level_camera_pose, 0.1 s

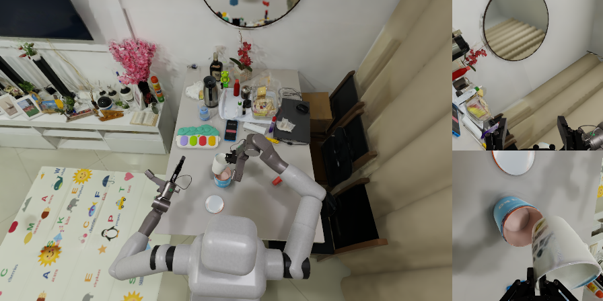R 23 1082 578, -38 91 16, -90 -40 17, 6. L -218 1069 590, 42 -40 81, 19 -84 -51, 70. Camera 1313, 1 86 51, 100 -1 0
R506771395462591516410460517006 L446767398542460581519416449070

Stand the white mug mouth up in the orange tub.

R506771395473592528404472498000
